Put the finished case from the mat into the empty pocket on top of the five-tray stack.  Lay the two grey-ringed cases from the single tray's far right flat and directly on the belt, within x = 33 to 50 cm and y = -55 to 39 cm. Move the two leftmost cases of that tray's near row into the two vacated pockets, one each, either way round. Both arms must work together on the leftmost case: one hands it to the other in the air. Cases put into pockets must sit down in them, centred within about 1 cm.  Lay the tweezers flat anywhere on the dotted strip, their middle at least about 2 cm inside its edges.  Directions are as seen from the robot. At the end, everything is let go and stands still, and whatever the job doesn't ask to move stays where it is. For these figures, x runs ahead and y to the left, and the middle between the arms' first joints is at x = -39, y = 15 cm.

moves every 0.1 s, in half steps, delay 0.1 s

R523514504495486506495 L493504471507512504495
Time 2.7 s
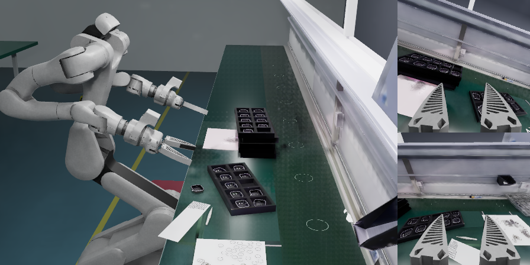C520 R498661628593536491492497400119e339622664 L511663758593534489499470405119e346621759

R544528506487472512495 L487506441513526509495
R562526511485466514493 L483516428517534511493e513508595
R566524512487466512493 L484522429518534510493e524516602
R567522510485466511493 L486528425516534509493
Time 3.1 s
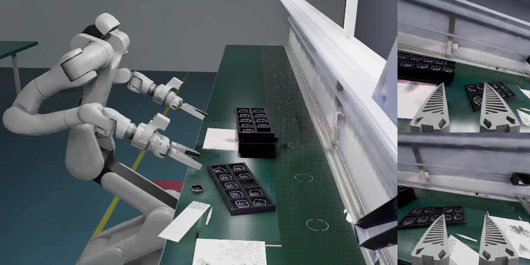C520 R505667629589545504510490401111e349637650 L508666748588541477485478404111e348623770

R566524509484466513493 L487530429516532509493
R564524508484464513493 L486532433518532507493
R564524505484464513493 L487532431518534507493
R541512498488480508493 L493520459512522505493
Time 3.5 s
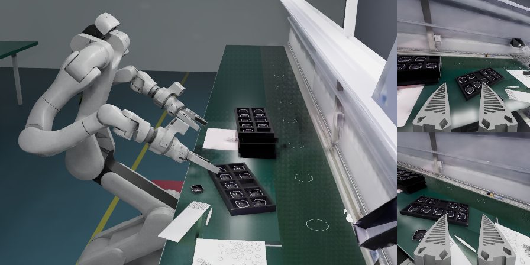C520 R517674631581554520535483408099e369650626 L504673734578550463465487407099e356629784

R541512501488480508493 L496518462512520505493
R548526512487472512493 L492526448515526507493
R560528504484466513493 L491530437518532507493
R562524501484466513493 L492528438518532507493e625548557
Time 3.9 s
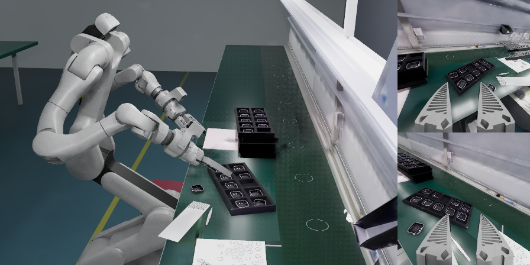C520 R525679633572563529552479417087e385649610 L502679723568557455450492414088e370636793

R541510495489480507493 L497516466512520505493
R542506494489480507493 L499518465513520503493
R547524506487470512493 L489528446513528506493
R565520498484466513493 L489532438516532509493
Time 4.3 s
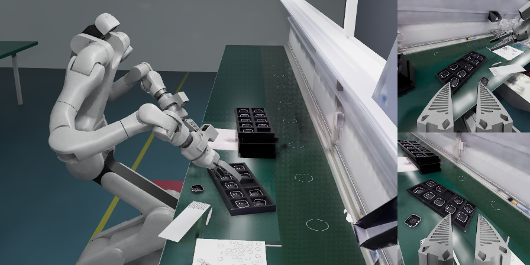C520 R533685635560571537568478430076e402643597 L499684713557565449436496423077e389643801

R572512490482468511493 L492534441519532508493
R576506488482468509493 L494538442523534509493e734442574
R581500485484468507493 L494544439528538511493e758438546
R561484487490482502493 L506532468525528508493e709434536
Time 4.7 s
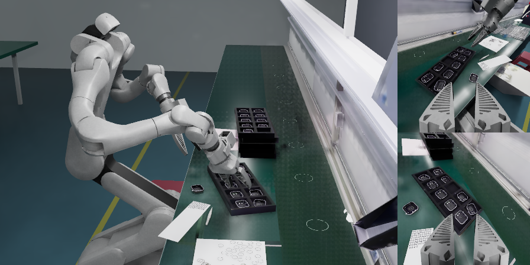C520 R543695636539583541587482454063e426634591 L493690698541571443421496439065e419640809

R563482494490482502493 L515532476527528505493e696442504
R554514504487472510493e601468523 L522532468526530504493e684448475
R569508506488470508493e618460535 L532520459518528500493
R576492497489474504493 L526512457513522500493
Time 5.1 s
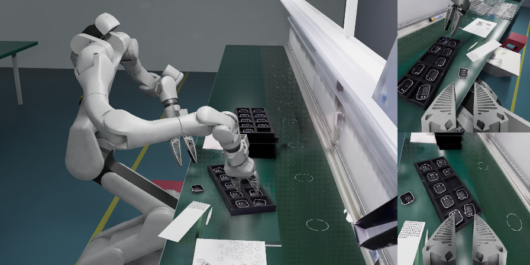C520 R550699636527587540594485468053e442631594 L490698691525581447411498454055e449633809

R557492504492480503493 L514508462509516502493e591468462
R541498511495486503493 L515506470506512500493e566472469
R529508512496490505493e548470520 L516508475504508498493
R522512511497490503493e540468515 L512510476503506500493
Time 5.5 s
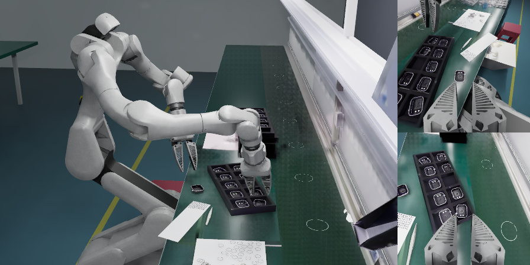C520 R559701636518591538598488481042e457626602 L491702684517585450406499465044e465628802

R531494500497494497493 L508512481503506500493e536478483
R520494504498496499493 L506508490503504500493e534468494
R509504508500498500493 L522500495500500497493
R503510505500498500493e507486498 L514504496500498497493
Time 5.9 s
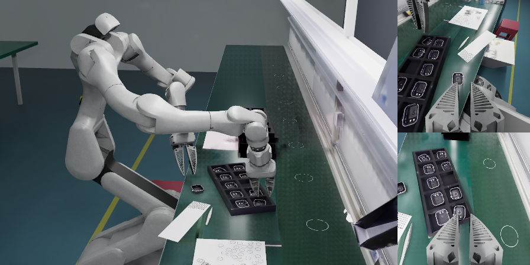C520 R562702637516591537598488485030e462622604 L491704681515586451405498469033e471625798

R502512504500498500493e505484494 L507510495500498500493e518476500
R513500498498500499493 L504510493500500500493e524470500
R510502501498500499493 L520500496500498497493
R505508507500500500494 L517504496500498497495
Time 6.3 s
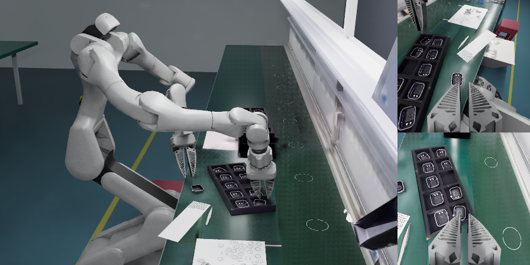C520 R562705638515592537598489486019e464620604 L491706680514586451405498469022e474622798

R505506504 L510506498e517476499
R503504503e502488494 L504502498e517474501
Re501488490 L516492500
R510490495 L504496498
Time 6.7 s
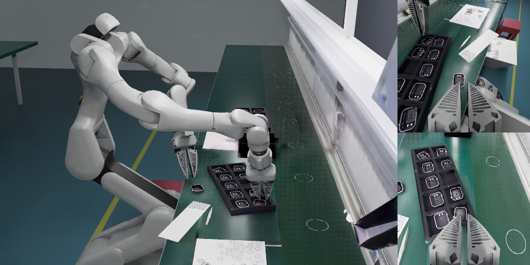C520 R562707639515592537599490486014e464620605 L493707680516586451405499468019e476619798

R505494497
hold
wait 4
R502518507 L502520486
R504536514 L505540473500502500500
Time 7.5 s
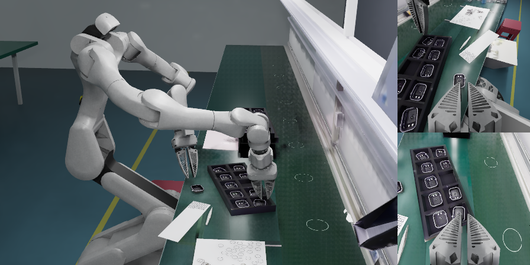C520 R564706639516592537598489486014e465619605 L493707679516586451405499468019e476619798

R503544521 L510546469
R500542518 L509542474e516504475
R498528512e503502505 L507524485e517490483
R496518507e501498498 L521504491
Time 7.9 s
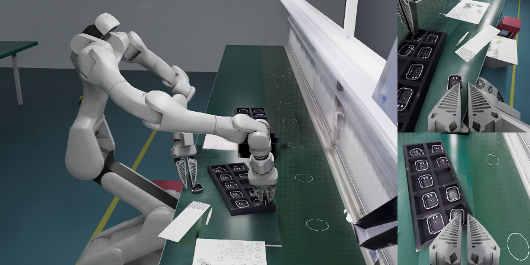C520 R564713641516591537598489486014e466621608 L492716674514586451405498469019e478622793

R506504505 L518504494
R502504504500500497495 L511506496500500497495
R499504504500498500495 L508502497500500497495
R494504500499500502495 L507500498501500498493
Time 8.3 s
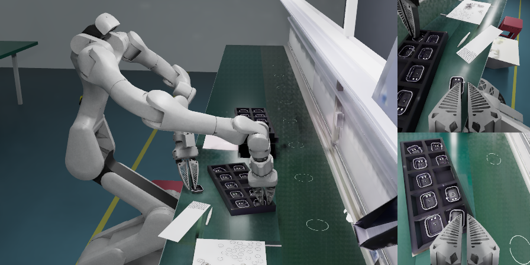C520 R565714642517591537598488486010e466621608 L494716673515586451405498469016e479621792

R496504502500500500495 L508500499501500498494
R497502500500500500495 L504500501500500500495
R497504500 L502500501500500500495
R496502502 L504500501501500498495
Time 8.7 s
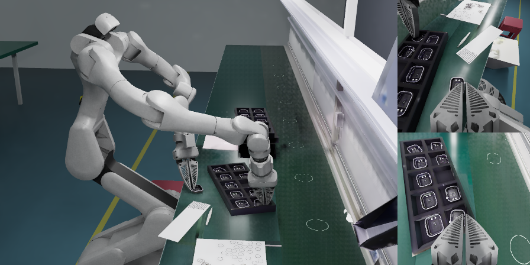C520 R565714642517591537598488486003e466621608 L494716673514586451405498469005e479621792

R496502502 L504500501
R496502502500500500507
hold
R498494499 L500492500500500500507
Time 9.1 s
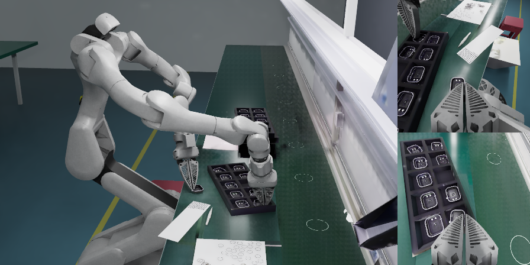C520 R565714642517591537598488486003e466621608 L495716673515586451405499469002e479621792

R500486500 L500484500
R500462500 L498464499
R504440501 L497446500e519464503
R508454499 L498462499e516470503
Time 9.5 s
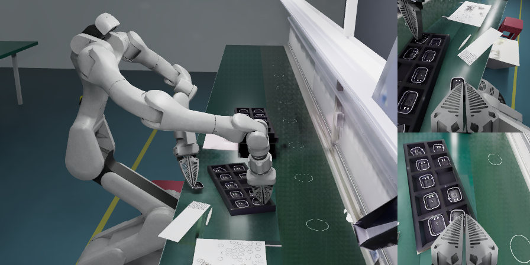C520 R563711642516592537598489486003e465620606 L494712673515586451405498469002e480619792

R507478498 L507482498
R504490501
R504492501
R504492501 L496500499
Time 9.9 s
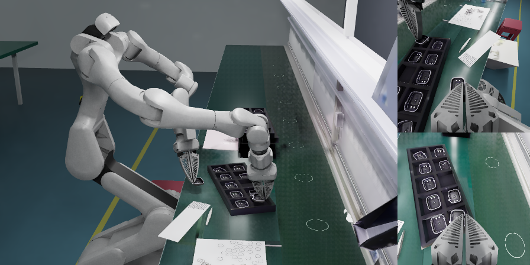C520 R564708642516592537598488486003e465619605 L495708673515586451405499469002e482616792

R504492501
R504492501
R503496500
hold
hold
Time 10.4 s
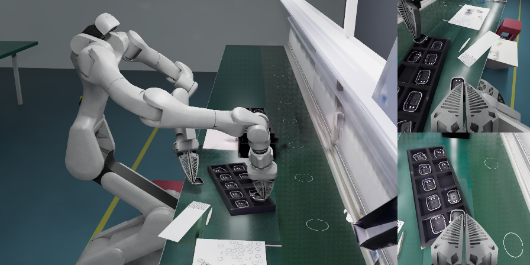C520 R564707642516592537598488486003e465618604 L495708673515586451405499469002e482616793

hold
R508496497500508500500 L519490521500494500500
R515494492501518498500 L539482544500488500500
R520494488501524498500 L554476554498484499500
R509504489500516500500 L534486537500490500500
R509504489501514498500 L533486539500490500500
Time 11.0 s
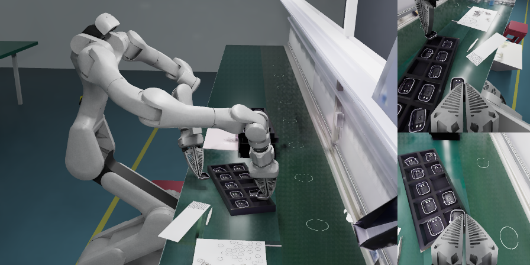C520 R567705641521591536596488475003e464618603 L501705680519586452408499462002e480612798

R515500489501520498500 L542480546500488500500
R515502486501524498500 L551478554500484500500e487460536
R508504491500516500500 L533486536500490500500e495468522
R506506490500514500500 L537482537501490498500
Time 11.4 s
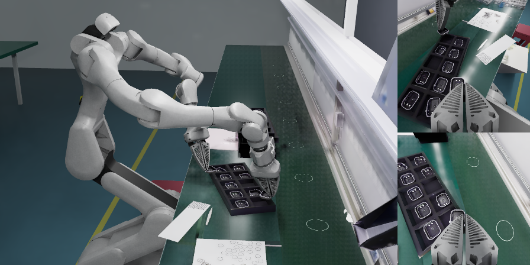C520 R571704639527590534592487463003e463619603 L509702689522586454411499454002e477607804

R513500490501520498500 L543478545500488500500
R515500489501522498500 L554474554501484498500
R506506490500514500500 L536486538500490500500
R508506491500516500500 L537486540500490500500
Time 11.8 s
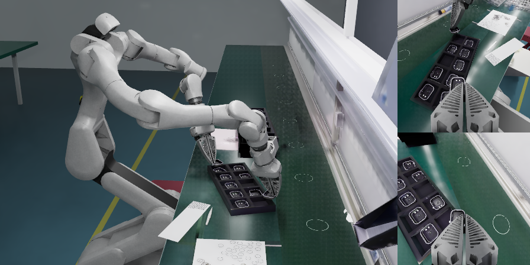C520 R573703637532590531586486452003e463619602 L516698697525586456415498448002e475601809

R513502490501520498500 L548480549501486498500
R515502489501522498500 L555476555501484498500
R508506494500514500500 L538484538500490497500
R507506495500516500500 L536484538498490499500
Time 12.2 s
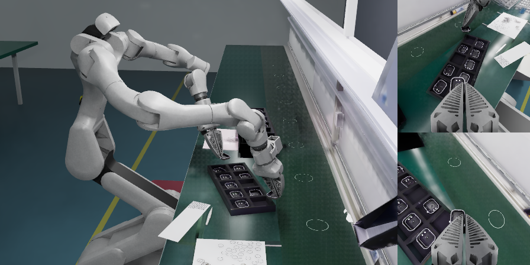C520 R577702634537589527579486440003e463620603 L524694706530586458420499440002e472596813

R514500493501520498500 L544480548500488500500
R513502490501522498500 L554478557500484500500
R507506495500514500500 L536484538500490500500
R504508495502514501500 L533484539501490498500
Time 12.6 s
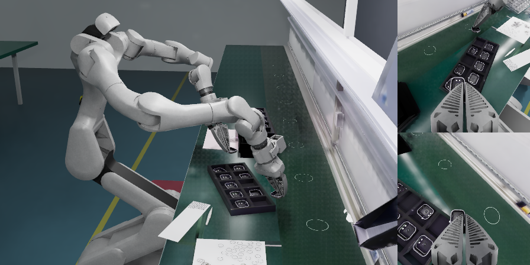C520 R580700633541588523571486431003e463621605 L531691714533586460424499435002e469593816

R512502492501520498500 L542480546500486500500
R513504488501524498500 L553476558500484500500
R504508498502514501500 L536484538500490500500
R505510497502514501500 L533484539503490500500
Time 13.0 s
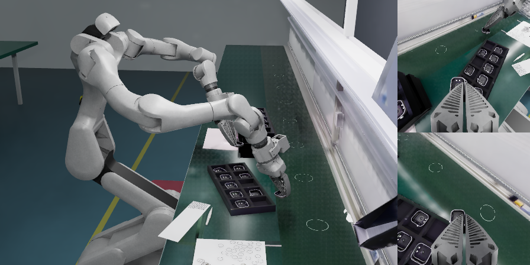C520 R582699631545587519561486422003e464623607 L539687722536585463430499428002e467589818

R513504490500520500500 L539482547502488501500
R512506489500522500500 L553476558501486498500
R504510498500514500500 L534484540500490500500
R504512495500514500500 L533484539500490500500e495502503
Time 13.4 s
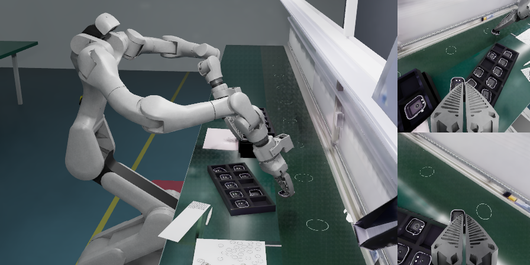C520 R586698629548587514550486414003e466624612 L547683731540586467437499422002e465587819

R511510491502520501500e509504521 L539480547500488500500e495500503
R513510490502524501500e512504526 L538490554500486503500
R512504492500516500500 L526492538500490503500
R511502496501514498500 L531484537500490500500
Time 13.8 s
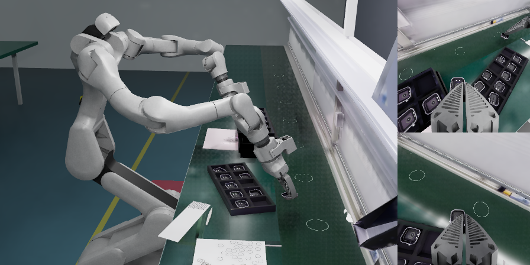C520 R588699627549587509539487409003e468625615 L554680739542586470443499418002e465586819

R512506489501520498500 L541480548500488500500
R511512491500522500500 L549476557502484501500
R503516500500514503500 L533484536502490501500
R504514501502514501500 L534488534500492500500
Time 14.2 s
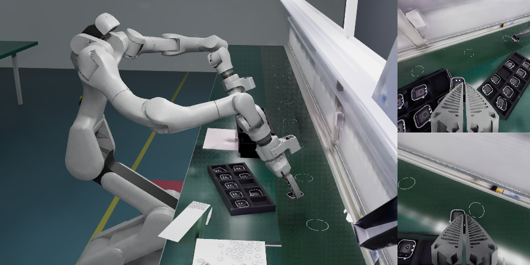C520 R591698625552586503526487404003e470626621 L562676748544586474450499413002e465585819

R512508492501518498500e509498521 L539490544500488500500
R510512495500518500500e509498521 L548488554501486498500
R511506491498514499500 L536490538501492498500
R511506496501510498500 L529502530501494498500
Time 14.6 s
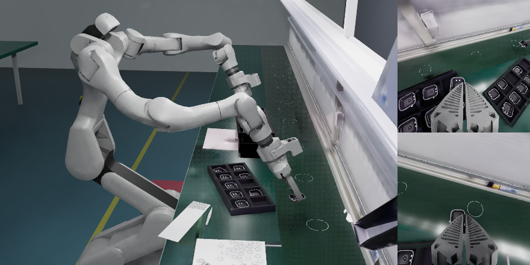C520 R593700623552586498515488402003e472626625 L568675755545586476457498410002e466584818

R507514498500508500500 L526508528501494498500
R505518497500508500500 L523510525503494500500
R507512498500506500500 L519512521
R503510497498506499500 L516508519501496498500
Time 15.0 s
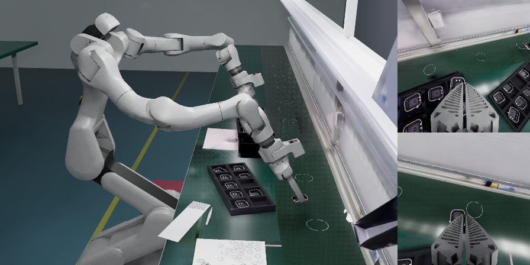C520 R594702623552585496510489401003e473626628 L573676759546586478460498408002e467584818

R504508495e498500493 L508510512
R500514500e496500489 L505514510
R502510486 L502516510e503494500
R501510490 L502516510e503492500
